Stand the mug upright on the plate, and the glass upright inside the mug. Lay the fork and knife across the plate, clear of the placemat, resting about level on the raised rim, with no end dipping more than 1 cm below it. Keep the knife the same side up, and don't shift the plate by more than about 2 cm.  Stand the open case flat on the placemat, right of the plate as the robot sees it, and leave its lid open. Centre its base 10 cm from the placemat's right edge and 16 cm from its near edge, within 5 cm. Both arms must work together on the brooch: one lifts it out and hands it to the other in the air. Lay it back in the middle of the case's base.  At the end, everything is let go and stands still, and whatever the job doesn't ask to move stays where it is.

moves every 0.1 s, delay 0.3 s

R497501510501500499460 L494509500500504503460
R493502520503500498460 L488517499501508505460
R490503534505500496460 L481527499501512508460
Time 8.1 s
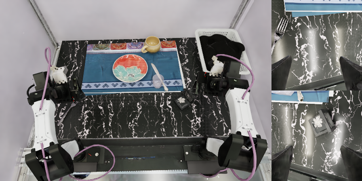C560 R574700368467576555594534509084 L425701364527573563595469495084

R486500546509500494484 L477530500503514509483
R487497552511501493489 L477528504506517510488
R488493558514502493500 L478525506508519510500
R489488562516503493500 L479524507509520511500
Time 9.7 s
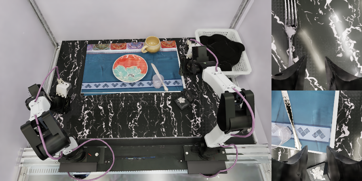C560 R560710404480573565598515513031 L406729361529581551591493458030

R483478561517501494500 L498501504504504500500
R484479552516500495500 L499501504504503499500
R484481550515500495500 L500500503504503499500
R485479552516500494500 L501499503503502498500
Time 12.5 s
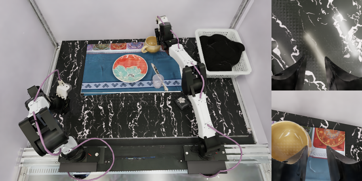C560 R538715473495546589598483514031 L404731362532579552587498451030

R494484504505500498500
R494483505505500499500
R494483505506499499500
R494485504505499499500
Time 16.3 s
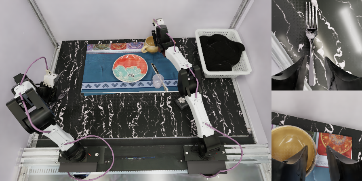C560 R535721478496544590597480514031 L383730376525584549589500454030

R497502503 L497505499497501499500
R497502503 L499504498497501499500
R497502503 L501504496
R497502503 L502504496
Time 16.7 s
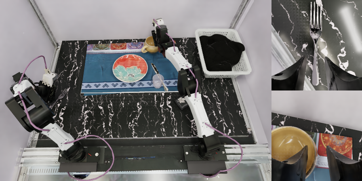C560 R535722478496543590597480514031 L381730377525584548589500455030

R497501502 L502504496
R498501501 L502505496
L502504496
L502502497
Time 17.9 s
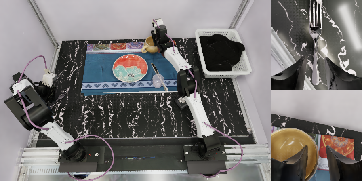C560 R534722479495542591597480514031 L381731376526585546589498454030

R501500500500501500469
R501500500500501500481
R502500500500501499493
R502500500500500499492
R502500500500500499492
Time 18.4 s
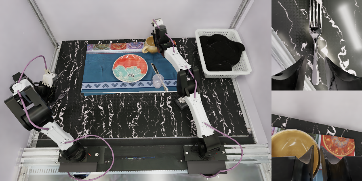C560 R534722479496542591597481514009 L381731376526585546589498454030

R502486497502500500492 L500507500
R503472494503500500492 L500514500
R504457492505500501492 L500519500
R504443489506500501492 L500521499
R503429490508500502492 L501522498
R502429494509500502492 L501516498
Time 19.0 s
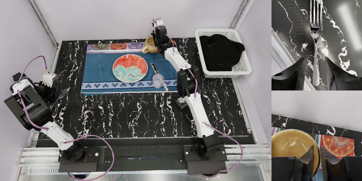C560 R534722478496542591597481513009 L380733377526585546589498454030

R500430498511500503493 L501511498
R495420496513498504493 L501510498
R494424497513498504493 L501508498
R494426497513498504493 L502508497
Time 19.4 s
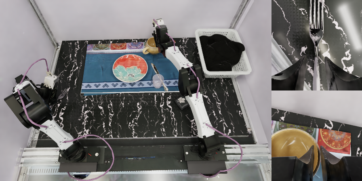C560 R535721475497546589597480514008 L380737377526585545589497454030

R490415495515496504493 L502511496
R491422495514496504493 L503510496
R492427497513497504493 L503510495
R489418495514496505493 L503511495
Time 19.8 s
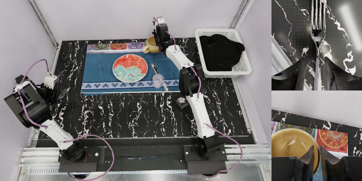C560 R535716474497545589597479514008 L380738377525585546589498454030

R491424496514496504493 L502509496
R492426496513496504493 L502509496
R492427498514496505493 L502507496
R484423491514493505493 L502506496
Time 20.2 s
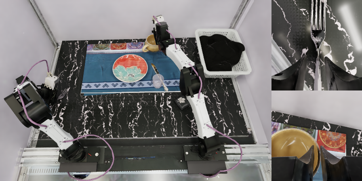C560 R534712473496545589597479514008 L380739377526585546589498454030

R485428491513493505493 L503506496
R476422485513490505493 L503506496
R478422489514491505493 L502505496
R483427492513493505493 L501502498
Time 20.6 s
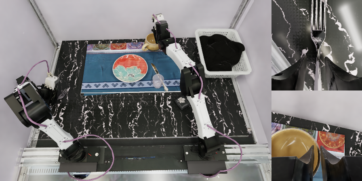C560 R534709472496543590597479515008 L380740377526585546589498454030

R479425488513491505493
R484432489512493505493
R476430482512490504493
R479432484512491505493
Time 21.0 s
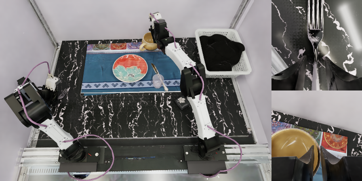C560 R529704469490542590596479520008 L381741376526585545589497454030

R471430478513489505493
R476433484513490506493
R472432480513489506493
R478433487514491506493
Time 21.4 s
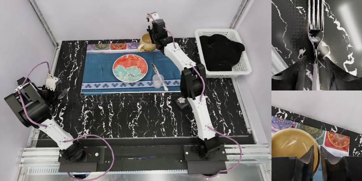C560 R525701465487543589595479524008 L381741376526585546589498454030

R484435490514493506493
R478436485514491507493
R470437479514489507493
R461437471515486507493
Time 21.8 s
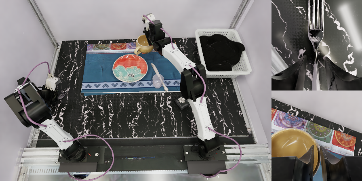C560 R519699460481544588593479531008 L381741376526585546589498454030

R464434478516488508493
R473432487516490508493
R485432496516494509493
R484437491516493508493
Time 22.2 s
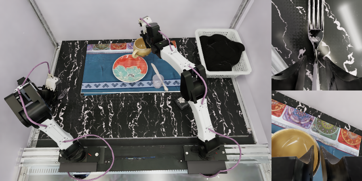C560 R513700454476546586590479537008 L381741376526585546589498454030

R475440483516490508493
R466442475516487509493
R468440479516488509493
R467450481516485510493
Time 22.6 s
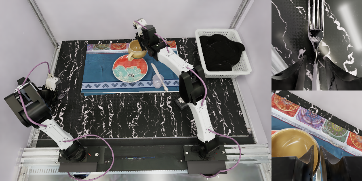C560 R507699450470545584588479542008 L381741376526585546589498454030

R472461485516484510493
R478471487515484510493
R482478491514486509493
R483479495514486509493
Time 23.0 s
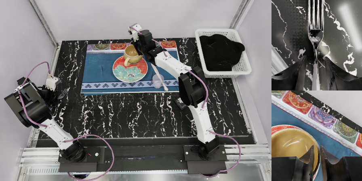C560 R500701444464544582585479549008 L381741376526585546589498454030

R484477500513489509493
R486479503512491508493
R488485505509493507493
R490495505507494505493
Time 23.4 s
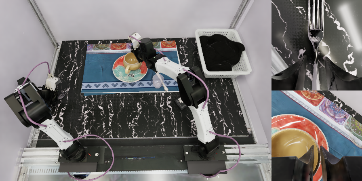C560 R497712440455545577579480558008 L381741376526585546589498454030

R492498503505495504493
R494502502504495503493
R494498502504496504493
R494494503505496504493
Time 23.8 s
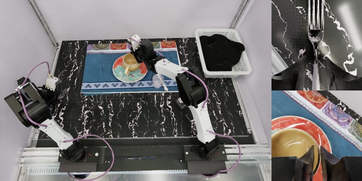C560 R496714440452543576577480560008 L381741376526585546589498454030

R493491504505496505493
R493489504506496505493
R494491503505496504493
R494494503504496504493
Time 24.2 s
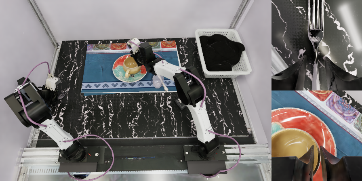C560 R496720439452546575577481561008 L381741376526585546589498454030

R495497502503496503493
R495500502503496503493
R496500502503497503493
R496500501502497503493
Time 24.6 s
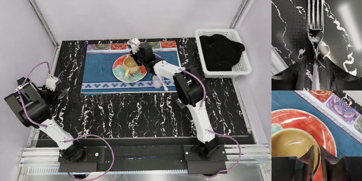C560 R495720440452545575577481561008 L381741376526585545589498454030

R496500501502497502493
R497501500502497502493
R497501500502497502493
R497500500502497502493
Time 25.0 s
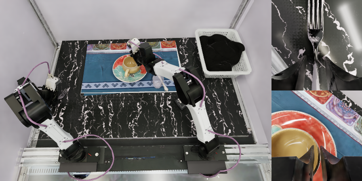C560 R495720440451544575577481561008 L381741376526585545589497454030

R497501499501497502493
R499501499
R500501498
R500502498
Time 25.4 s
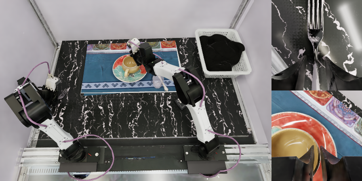C560 R494720441450543575576481562008 L381741376526585545589497454030

R500502498
R500502498
R501502498
R501502498
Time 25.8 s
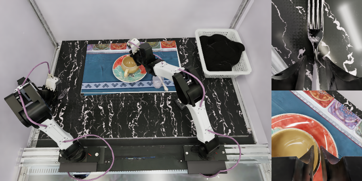C560 R493720441448541575575481563008 L381741376526585545589497454030

R501502498499500499519 L500500500500501500470
R501502498499500499519 L500500500500501500470
R501502498499500499517 L500500500500501500481
R502502499 L500500500500501500493
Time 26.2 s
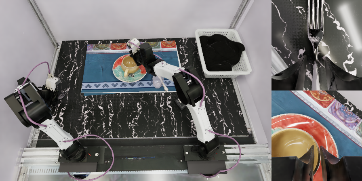C560 R493719440448541575575481563008 L381741376526585545589497454025

R503501500 L500500500500500500493
R502500500 L500500500500500500493
R503500500
R504486499 L506496496
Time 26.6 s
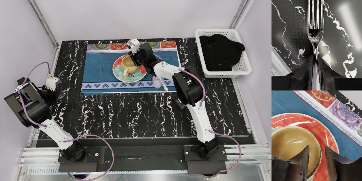C560 R493720440447541574575481564026 L381741376526585545588498453008

R506470498 L513491492
R506469497 L514491492
R514450491500501500500 L512475495
R522433487501502501500 L508462500
R531434480501503502500 L511456506
R538444475501504503500 L514453513
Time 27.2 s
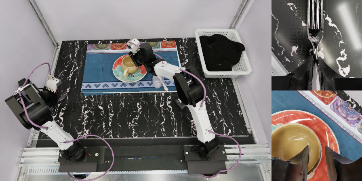C560 R494719438448545573574482565026 L383740374527585545588497453008

R540466470499504502500 L517454519502498501493
R529487477497503502500 L516467514
R527496477496503502500 L521479517500496500492
R528495476496503502500 L526487523500495500493
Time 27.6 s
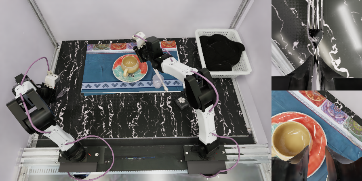C560 R503703433450543575576482562026 L386729374526585546588498453008

R533491470497503503500 L533491531501495501492
R527481478500503504500 L526491530502495502493
R526478479501503505500 L522490532504493502493
R526482478500502504500 L522490533505492503492
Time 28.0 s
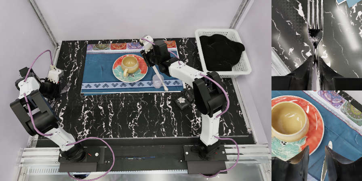C560 R513706425453549573578484560026 L393724378528585544588495453008

R532490472498503504500 L526490538505492503492
R526490478499502503500 L523490535506494503492
R526488478499502503500 L524490536506493502493
R526489476499502503500 L522490539506492502492
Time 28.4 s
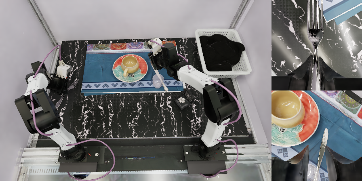C560 R522703418455549574580486558026 L403724384528586543589494455008

R532494470497502503500 L527490544506492503493
R526494476497502503500 L524491541506494502492
R526492477498502503500 L524494541506493502492
R525495475497502503500 L524496540505492501492
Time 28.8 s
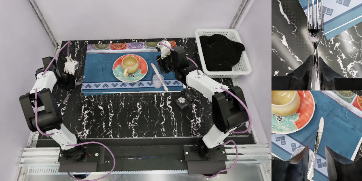C560 R532701411457550575582489556026 L412723390526585545590494457008

R531500468495502502500 L528495545506491502492
R526498475496502502500 L526494541506493502492
R525496475497501502500 L528493542507493501492
R525499473496501502500 L527493542506492501492
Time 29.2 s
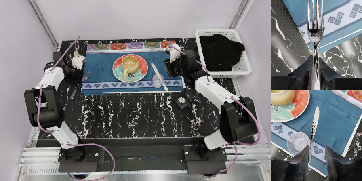C560 R541700403459551575585491553026 L420722397525585546591495460008

R531503468495501501500 L531493547507492501492
R525501474496500501500 L527494541507493501492
R524499473497499501500 L530494540507494501492
R524502472496499501500 L530493540506493501492
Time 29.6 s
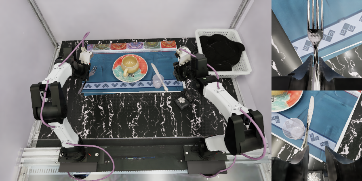C560 R551699396461552576587494549026 L429722404523585547593496462008

R529505467494500501500 L535492546507492501492
R523503473495499500500 L529494539506493500492
R521505473495498501500 L532496535505493500492
R521509471495498501500 L532497535505493500492
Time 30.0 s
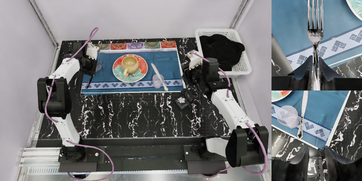C560 R561698389463553576589496545026 L438721412521585549593497464008

R526512467494498501500 L536495541505492500493
R519508473495498501500 L530497534505494500492
R510506479496496501500 L533497531504494500492
R504508482496495502500 L533498530503493501492
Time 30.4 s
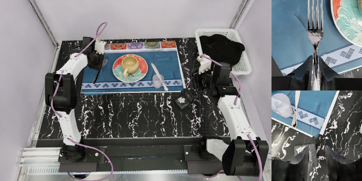C560 R570698382466555576591498542026 L447721421520583551594497467008

R506510483496496502500 L539496537504493501492
R505508486497497502500 L532498531504493500492
R500505490498496501500 L532506526502494501493
R495503494499496501500 L526511522500494501492
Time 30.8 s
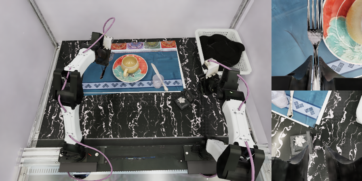C560 R577699376467558575591499541026 L455720429519583553595498470008

R495502495499496501500 L522510523501494501492
R494502496499497502500 L515516517500494502492
R495502497499497502500 L511518509499495502492
R495501497 L510517508500496502492
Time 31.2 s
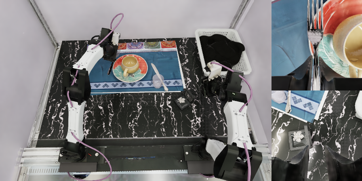C560 R579701374467558574591500541026 L464721436518583553596497471008

R497501498 L509515509501497502492
R498501499 L508509510502497501492
L509507511503498501492
L509506511503498501492
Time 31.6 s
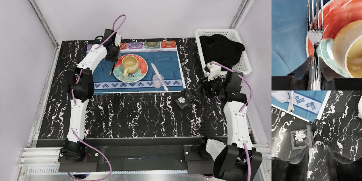C560 R577701374465558573590501543026 L466727437516585549596497474008

L509507511503498501492
L509509511503498501492
L509511510503498501492
L509508510503498501492
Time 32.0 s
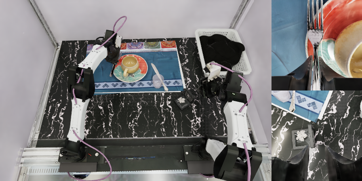C560 R577701373464558573590502543026 L466729437515587548596497474008

L509505510504498501492
L509503511504498501492
L509501511504498501492
L509501511504498501492
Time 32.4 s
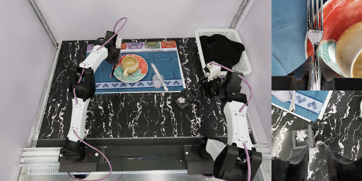C560 R577701373464558573590502543026 L465732436515587546596497474008

L509501510504498501492
L508501508504498500492
L506500507503498500492
L503498507503499499492
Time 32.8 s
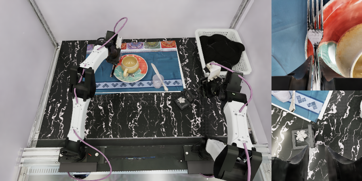C560 R577701373464558573590502543026 L466732437514587547597498474008

L500498507503499499492
L498499504
L498499502
hold
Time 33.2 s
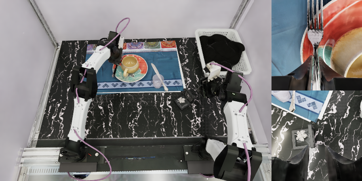C560 R577701373464558573590502543026 L468733438513586548597499475008

L499501497
L499502496
L499502496
L499501497
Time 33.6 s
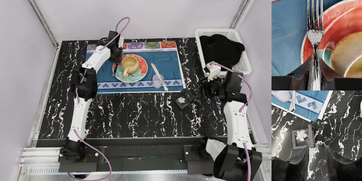C560 R577701373464558573590502543026 L469732440514585551597499475008

L499498498
L500497499
L500497499
L500497499
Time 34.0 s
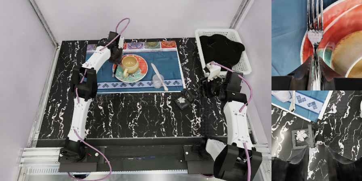C560 R577701373464558573590502543026 L468733439514586550597499475008

L500497500
L500497500
L500497500
L499497500
L499497500
L499497500500500501514
L499497500500500501511
L500497500500500500510
L500497500
L501497500
L500497501
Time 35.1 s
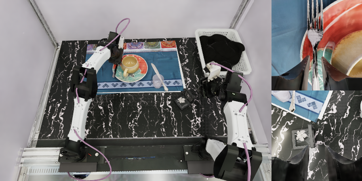C560 R577701373464558573590502543026 L468734439514586549597499475019

L500483501
L500468501
L504448500502501500500
L507438497502502500500
L517452485501505500500
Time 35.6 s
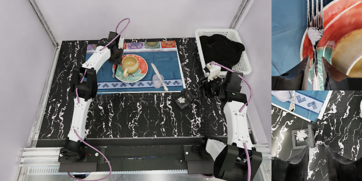C560 R577701373464559573590502543026 L468732438513586549597499475019

L526472474499508500500
L534495465497510500500
L541501464498512500500
L544497470502512498500
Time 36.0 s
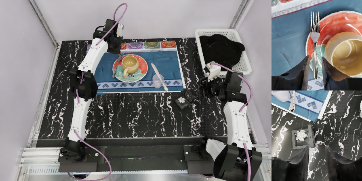C560 R577701373464559573590502543026 L470711441516581556597498475019

L545492478507512496500
L545492481508512495540
L546493481509512495540
L547495482509512494540
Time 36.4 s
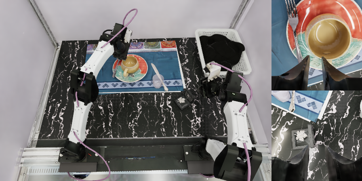C560 R577701373464559573590502543026 L481711429520584550594499465019

L548497481509512494527
L548497481509512494522
L548496482509512494511
L548497481509512494500
